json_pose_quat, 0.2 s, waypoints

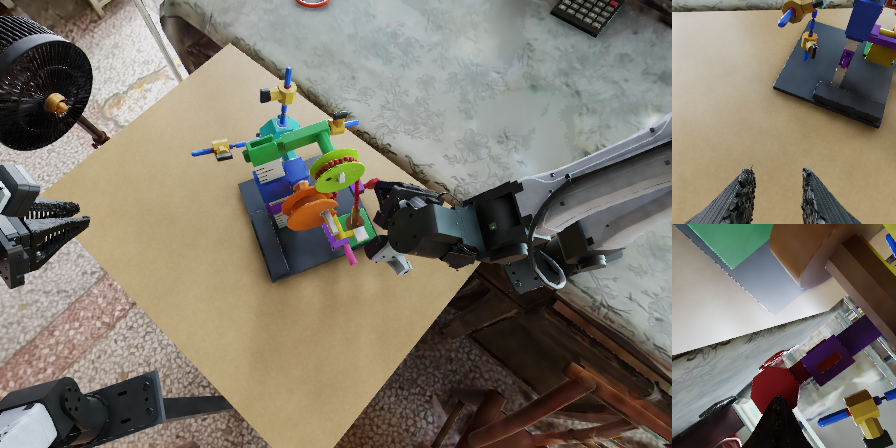R 188 -138 95, 84 25 -49, 12 78 61, 0. L 210 270 239, 35 -71 -61, -90 -44 0, 26. Camera -83 15 709, 36 -10 -93, -32 -95 -2
{"right": {"position": [0.188, -0.138, 0.095], "rotation": [0.435, 0.205, 0.838, 0.258], "gripper": 0.000}, "left": {"position": [0.210, 0.270, 0.239], "rotation": [0.234, 0.761, -0.474, 0.375], "gripper": 0.026}}

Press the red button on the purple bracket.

{"right": {"position": [0.180, -0.140, 0.089], "rotation": [0.421, 0.196, 0.847, 0.258]}, "left": {"rotation": [0.233, 0.762, -0.473, 0.375]}}
